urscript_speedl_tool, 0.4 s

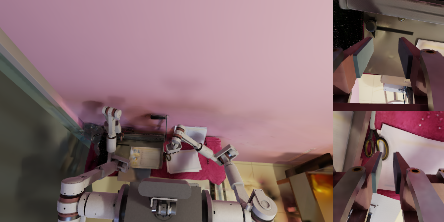R 47 1204 360, -4 100 9, 97 2 25, 15. L -315 1166 441, 1 99 -15, 100 0 9, 34. Camera 1323, 1 87 49, 100 -1 0

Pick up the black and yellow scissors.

speedl(in_tool([-0.017, -0.006, 0.076, -0.02, -0.01, -0.02]), a=5) # right
rq_move(203) # right
speedl(in_tool([-0.004, 0.022, -0.015, -0.01, -0.02, -0.04]), a=5) # left
rq_move(141) # left
